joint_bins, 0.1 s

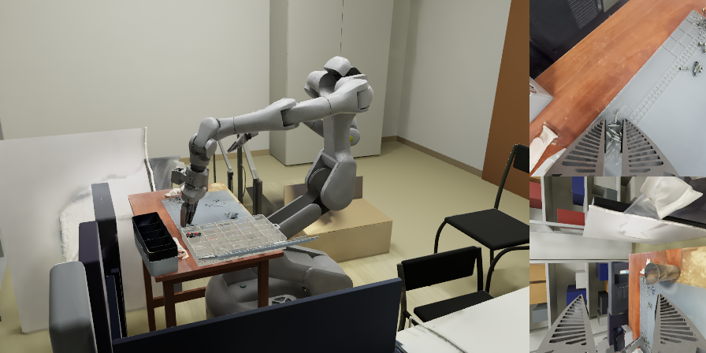R joints -128 17 10 -168 96 -20 -56, 431 -244 241, 93 1 -38, -38 -3 -93, 119. L joints 3 10 95 -34 -52 56 -40, 681 105 21, 19 -20 -96, -71 -71 1, 26. Camera 949 1755 809, -32 -88 -34, -94 34 0

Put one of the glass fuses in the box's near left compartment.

128 128 128 128 128 128 128 253 129 126 129 133 129 126 126 55
